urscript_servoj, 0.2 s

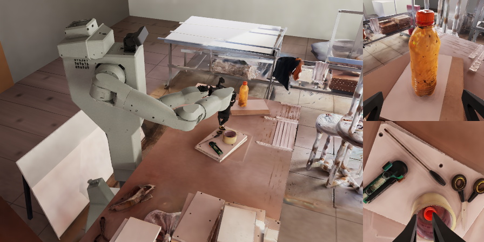R joints -72 -10 88 67 9 27 86, 590 134 168, -18 2 -98, 9 100 0, 17. L joints 6 4 26 -91 2 20 0, 640 558 161, 87 44 -21, 45 -89 0, 89. Camera 550 -1527 1307, -10 82 -56, 99 12 0
servoj([-1.2589, -0.1755, 1.5333, 1.1720, 0.1517, 0.4675, 1.5014]) # right
rq_move(206) # right
servoj([0.0998, 0.0775, 0.4519, -1.5874, 0.0286, 0.3512, 0.0021]) # left
rq_move(2) # left

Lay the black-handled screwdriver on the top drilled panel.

halt
